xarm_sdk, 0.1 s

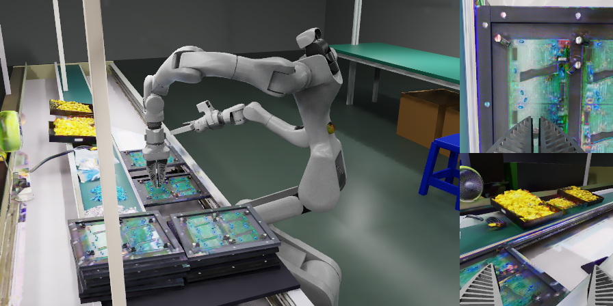R 512 -250 108, 94 -4 -33, -4 -100 2, 118. L 381 202 21, 0 0 -100, -76 -65 0, 7. Base. Camera -533 1759 806, 34 -88 -34, -93 -36 0
right.set_servo_cartesian([512.2, -250.0, 108.0, 176.8, -70.8, 0.9])
right.set_gripper_position(833)
left.set_servo_cartesian([380.9, 202.2, 21.2, -179.8, 0.1, -49.5])
left.set_gripper_position(51)
base.move(0.0, 0.0, 0.0)

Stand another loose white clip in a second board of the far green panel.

right.set_servo_cartesian([512.3, -250.0, 108.0, 176.6, -70.8, 1.1])
left.set_servo_cartesian([380.9, 201.6, 21.4, -179.8, 0.1, -49.5])
left.set_gripper_position(0)
